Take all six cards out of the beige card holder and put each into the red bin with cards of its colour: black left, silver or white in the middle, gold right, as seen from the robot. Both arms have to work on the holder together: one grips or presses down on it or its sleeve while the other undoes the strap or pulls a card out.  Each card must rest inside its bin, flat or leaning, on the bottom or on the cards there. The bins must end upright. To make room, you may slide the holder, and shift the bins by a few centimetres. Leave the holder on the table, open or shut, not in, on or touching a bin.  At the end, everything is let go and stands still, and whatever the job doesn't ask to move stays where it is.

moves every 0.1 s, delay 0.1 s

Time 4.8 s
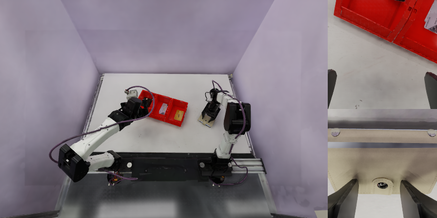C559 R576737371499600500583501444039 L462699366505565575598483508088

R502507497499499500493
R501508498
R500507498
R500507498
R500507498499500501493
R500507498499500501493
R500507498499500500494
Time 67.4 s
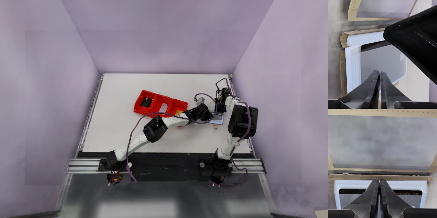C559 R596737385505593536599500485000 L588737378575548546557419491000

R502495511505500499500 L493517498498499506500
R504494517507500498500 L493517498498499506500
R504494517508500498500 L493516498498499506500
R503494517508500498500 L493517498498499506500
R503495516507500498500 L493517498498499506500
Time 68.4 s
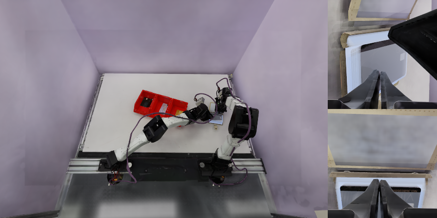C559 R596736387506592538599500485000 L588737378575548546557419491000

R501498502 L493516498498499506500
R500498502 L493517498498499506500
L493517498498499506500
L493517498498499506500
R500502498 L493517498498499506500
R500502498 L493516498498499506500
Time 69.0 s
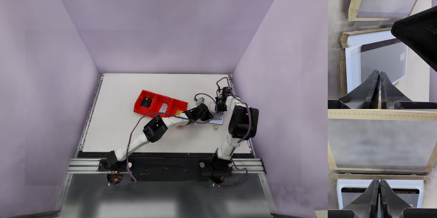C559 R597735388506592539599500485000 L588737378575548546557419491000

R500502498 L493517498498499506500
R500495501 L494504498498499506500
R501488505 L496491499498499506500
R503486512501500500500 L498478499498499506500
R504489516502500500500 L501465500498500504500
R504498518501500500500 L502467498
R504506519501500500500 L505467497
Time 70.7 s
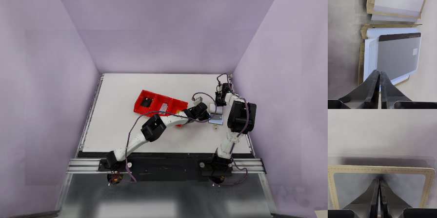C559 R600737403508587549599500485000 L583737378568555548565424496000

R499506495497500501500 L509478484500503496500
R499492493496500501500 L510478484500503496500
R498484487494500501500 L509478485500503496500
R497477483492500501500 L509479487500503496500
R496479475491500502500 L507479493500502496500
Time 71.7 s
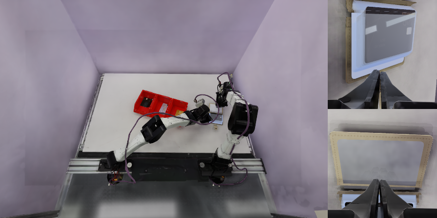C559 R598732395506591542599500485000 L585734372570556545565424494000

R497502479497500500500 L502495506501499497500
R498500484 L501501505
R498498487 L500503503
R498499487 L500504501
R498498488 L501504499
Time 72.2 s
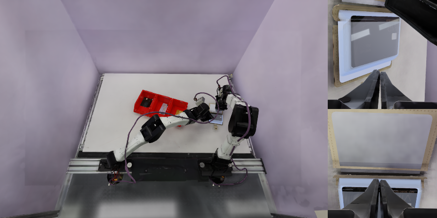C559 R597734389506592538599500485000 L585731374571553546562422494000

R498497491 L501504499
R499496494 L500505499
R500495497 L500505499
R500496498 L500504499
R499496497 L500504499
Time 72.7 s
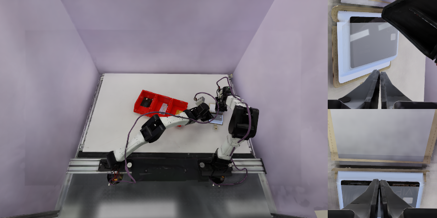C559 R597735387506592538599500485000 L585730374571552546562422494000

R499496497 L500505499
R500496497 L500504499
R500497499 L500504499
L500504499
L500504499
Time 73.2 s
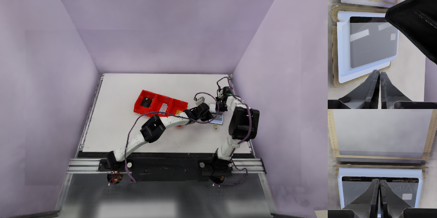C559 R597733387506592539599500485000 L585730374571552546562422494000

R500502499 L500504499
L500504499
L500504499
L500504500
L500504500
L500503500
L500503499
L500503500
L500502500
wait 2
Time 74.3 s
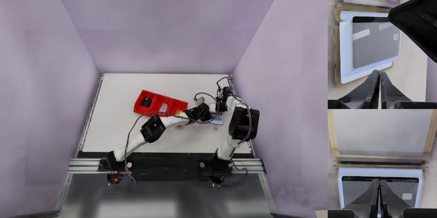C559 R596733386506592539599500485000 L585731374571553546562422494000

hold
hold
hold
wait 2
R502499494500515503524 L500507500500501500500
R503498488500531505524 L500515499500503500500
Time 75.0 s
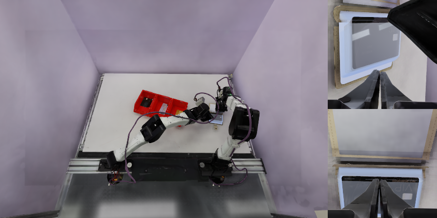C559 R596733386506592539599500485002 L585731374571553546562422494000

R505496483501545506540 L500519499
R507491481502553506525 L500523499
R508489480503558506536 L498522499
R508491478502560506522 L496521500
R508496475500561507524 L494521500
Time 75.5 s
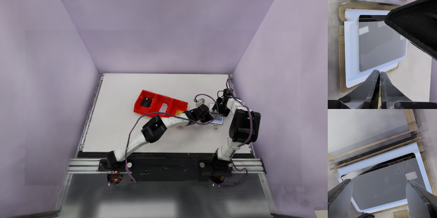C559 R598733382517592535581508441058 L586735373573552545561421493000

R508500473499561507512 L494522500
R508503472499561507519 L494519500
R508503471499562506512 L494516500
R506505477499547504509 L494514500
R506507482498532501500 L494514500
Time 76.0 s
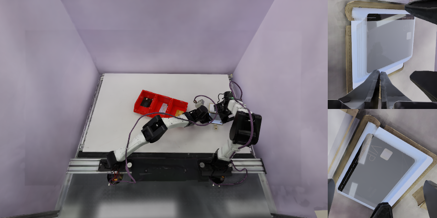C559 R599734375526594521526514405087 L586737373573551545560420493000

R505510487498519500500 L494514500500501503500
R504513489497511499500 L494514500500501503500
R504510491497507498500 L493514500500500504500
R505507494498505497500 L493514501500500504500
R505504496498504497500 L493513500500500505500
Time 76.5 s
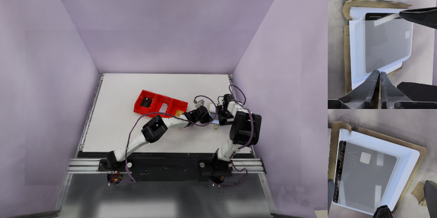C559 R599737372527595516508515401088 L586737373575550544559419492000

R505504496498504497500 L493513500499500505500
R504503495497504498500 L493513500499500505500
R504504495497504498500 L493513500499499505500
R504504494497503498500 L493512500499499505500
R502504495497502499500 L493512500498499504500
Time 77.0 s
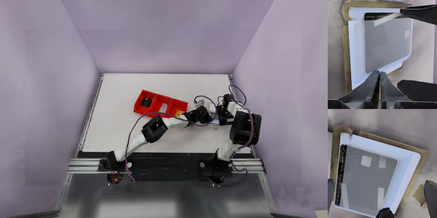C559 R600737373529594516505515401088 L587738373575549544558419490000

R501503495 L493512500498499505500
R500502496 L493512500498499505500
R499501496 L493512500498499505500
R499500498 L493512500498499505500
L493512500498499505500
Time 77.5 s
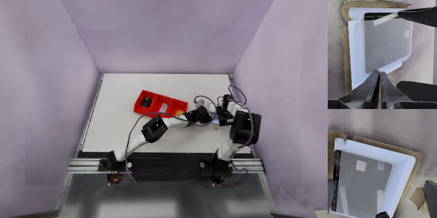C559 R601738372530594514504513401088 L587738373576549544558419490000

L493512500498499505500
L493512500498499505500
L493512500498499505500
L493512500498499505500
R500501501 L494512500498499505500
R500503502 L494510500499499504500
R500504502 L494510500499499504500
R500506502 L494510500499499504500
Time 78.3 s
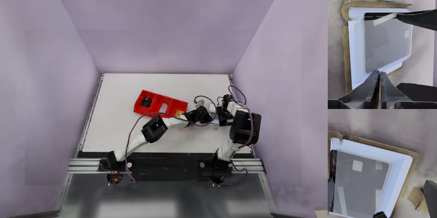C559 R601738371529595513504512401088 L587738373576549544558419490000

R500506502 L494510500499499504500
R500507502 L494510500499499504500
R500509501 L494510500499499504500
R500510501 L494510500499499504500
R500510500 L494510500499499504500
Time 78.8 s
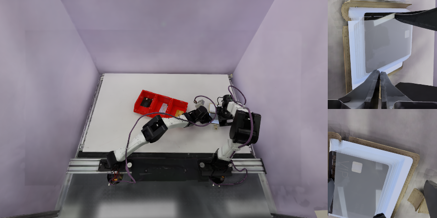C559 R601739371530595513504512401088 L586738373575549544558419490000

R499509499 L495509501499499504500
R499509498 L495508501499499503500
R499509498 L495508501499499503500
R499509497 L495508501499499503500
R499509497 L495508501499499503500
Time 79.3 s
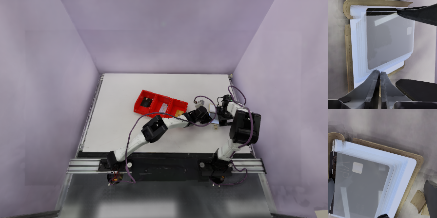C559 R601739372530594514504514401088 L586738373575549544558419490000

R499509497 L495508501499499503500
R499509497 L495508501499499503500
R499509496 L496497501499499503500
R499509495 L497488500499499503500
R499509495 L497488500499499503500
R498508495 L499481500499499503500
R498508493 L502473502
R498508492497499501500 L504466504
R498508491496499501500 L507461505502498496500
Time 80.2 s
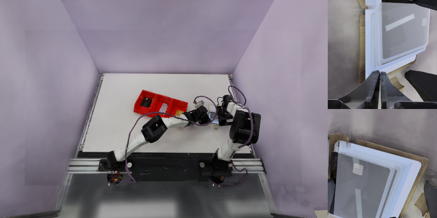C559 R601739373530594516504516401088 L584741371571557541565424493000

R498508491496499501500 L510458506504498494500
R497507491496500501500 L511458507504498492500
R497508490496500501500 L512460509505498491500
R498508491496500501500 L513462511505498490500
R498507491496499501500 L513464511505498490500
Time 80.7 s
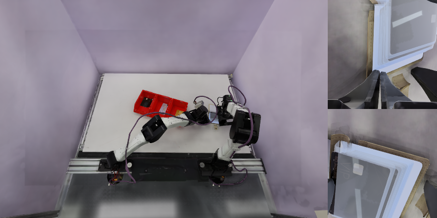C559 R601739374530594517504516401088 L583741370569560540568427494000

R497507490496499501500 L513466513505498490500
R497507490496500501500 L513469514505498490500
R497507490496500501500 L513470515505498490500
R497507490496500501500 L513470515505498490500
R497507489495499501500 L513470514505498490500
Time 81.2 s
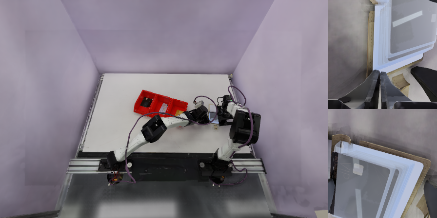C559 R601739374531594517504517402088 L582741371569561540568427494000

R497507490495499501500 L514470513505498490500
R497507489495499501500 L514471513505498490500
R497507489495500501500 L514470513505498490500
R497507489495500501500 L513471512505498490500
R497507489495500501500 L512472512505498490500
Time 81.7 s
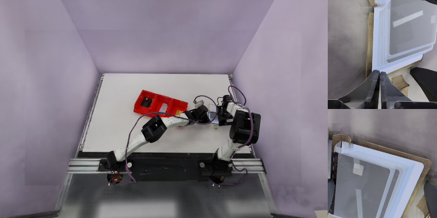C559 R601739374531594517504517402088 L583741371569561539568427494000

R497507489495499501500 L512471512505498490500
R497507490496499501500 L512472512505498490500
R498507490496499501500 L511473511505498490500
R498506490496499501500 L508480507503499493500
R497506489495499501500 L506488500502500496500
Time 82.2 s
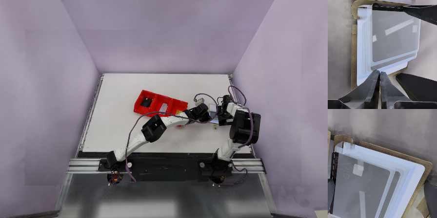C559 R601740374531593518504518402088 L584736375571555544564423493000

R497506489495499501500 L506494491
R497506490495499501500 L505499487498503500500
R497506489495499501500 L503501489498502500500
R498506489495499501500 L503501489498502501500
R498506489495499501500 L502501489
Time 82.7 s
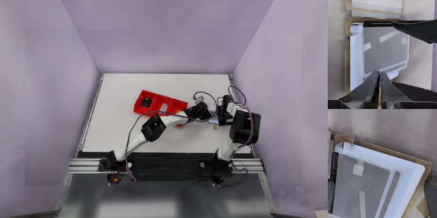C559 R601740374531593518504518402088 L585734378572552546562422492000

R497506489495499501500 L501501491
R497506489495499501500 L500501495
R497506489495499501500 L498501499
R497506489495499501500 L497501501
R497506489495499501500 L497499502
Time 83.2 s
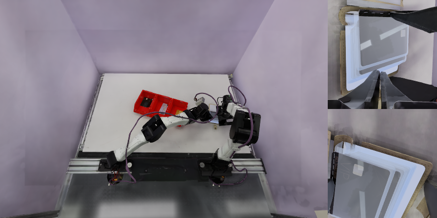C559 R601740374531593518504518402088 L586735375572553545562422492000

R497506489495499501500 L498498502
R498506489495499501500 L499497501
R498506489495499501500 L500497500
R497506489495499501500 L500497500
R497506489495499501500 L501499504
R497506489495499501500 L502500508
R497506489495499501500 L503503508
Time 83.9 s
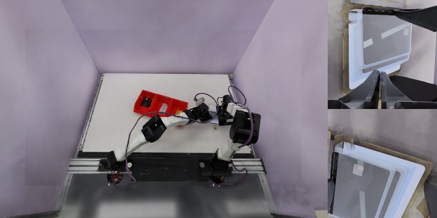C559 R601740374531593518504518402088 L585735375572554544563423492000

R497506489495499501500 L503507509
R497506489495499501500 L499521507
R497506489495499501500 L496533506
R497506489495499501500 L495536504499500503500
R498506489495499501500 L496536504
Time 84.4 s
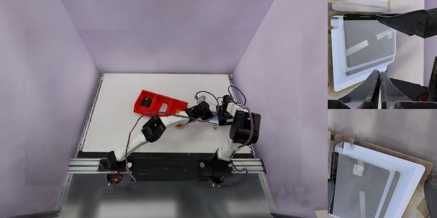C559 R601740374531593518504518402088 L587731376573551545560421491000

R498506489495499501500 L496533503
R497506489495499501500 L496534503
R497506489495499501500 L494536503
R497506489495499501500 L494536503
R497506489495499501500 L495533503
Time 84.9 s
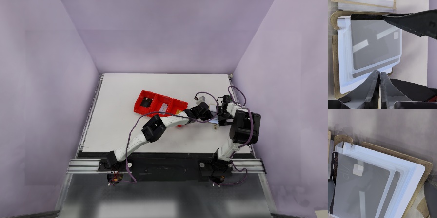C559 R601740374531593518504518402088 L587733376574551544560421491000

R497506489495499501500 L495529503
R497506489495499501500 L496528503
R498506489495499501500 L496528503
R498506489495499501500 L496528503
R497506489495499501500 L495526503
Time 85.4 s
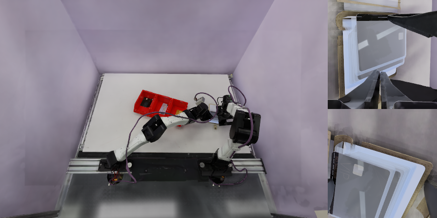C559 R601740374531593518504518402088 L587735376574551545560420491000

R497506489495499501500 L496521502
R497506489495499501500 L495517500499499503500
R497506489495499501500 L494517500499499504500
R497506489495499501500 L494517500499499505500
R497506489495499501500 L494516500498499505500
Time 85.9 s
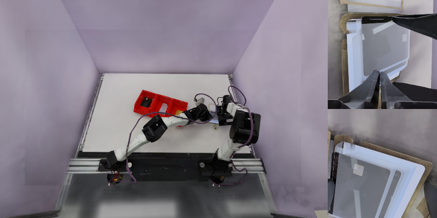C559 R601740374531593518504518402088 L587737377576548544558419490000

R498506489495499501500 L493516500498499505500
R497506489495499501500 L494515500498499505500
R497506489495499501500 L493517501498499505500
R497506489495499501500 L493519501498499505500
R497505489493500501500 L494521502498499505500
R497504490491501501500 L493523503498499505500
R497504489489501501500 L493523503498499505500
R498504489487502501500 L493523503498499505500
R498504489487502500500 L492523503498498506500
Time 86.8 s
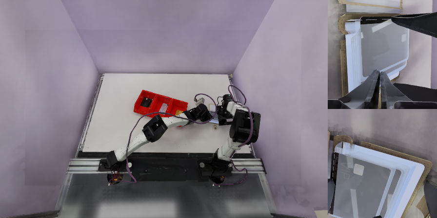C559 R601739374530594515503515401088 L588737376576548543557418490000

R497504489486503500500 L492523503498498506500
R498505490488502499500 L491523503498498506500
R498506490491501499500 L491522503498498506500
R499507491493500499500 L491523503498498506500
R499507492494500499500 L491523503498498506500
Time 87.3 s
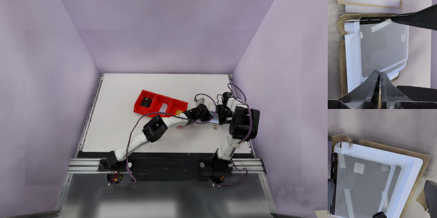C559 R601739374529595507500508400088 L588737376577548543557418490000

R499507493494500499500 L491523503498498506500
R499507494494500499500 L491522503498498506500
R499507494494500499500 L491523503498498506500
R499507494494500498500 L491523503498498506500
R499508494495500498500 L491522503498498506500
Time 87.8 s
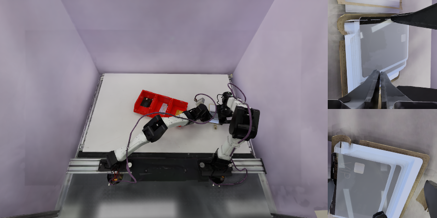C559 R601738374529596506500507400088 L588737376577548543557418490000

R499508494495500498500 L491523503498498506500
R499508494495499498500 L491523503498498506500
R499508494495499499500 L491523503498498506500
R499508494495499499500 L491523503498498506500
R499508494495499499500 L491523503498498506500
R500508495495500499500 L491522503498498506500
R500508497495500499500 L491523503498498506500
R500508497495500499500 L491523503498498506500
R500508497496499498500 L491523503498498506500
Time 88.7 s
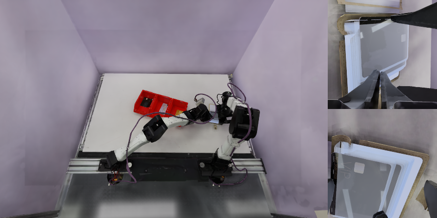C559 R601738374529596505500506400088 L588737376577548543557418490000

R500508496496499498500 L491523503498498506500
R500508497496499498500 L491523503498498506500
R500508496496499498500 L491523503498498506500
R500508497496499498500 L491523503498498506500
R500508497496499498500 L491523503498498506500
R500508497497499498500 L491523503498498506500
R500508498497499498500 L491523503498498506500
R500508499497499498500 L491523503498498506500
R500508500496499498500 L491523503498498506500
R501508501496499498500 L491522503498498506500
R501508501496499498500 L491523503498498506500
R500509500497499498500 L491523503498498506500
R500509499497499498500 L491523503498498506500
